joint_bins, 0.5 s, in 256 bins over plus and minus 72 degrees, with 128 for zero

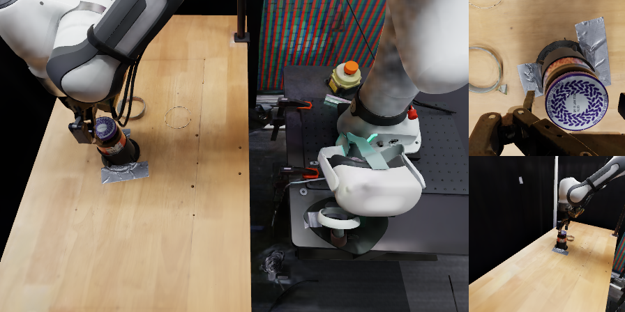R joints 4 31 5 -98 -3 129 11, 661 108 138, -1 0 -100, 1 100 0, 88. Camera 320 480 745, 3 -46 -89, -100 -7 0

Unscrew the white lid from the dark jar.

128 128 128 128 128 128 128 255
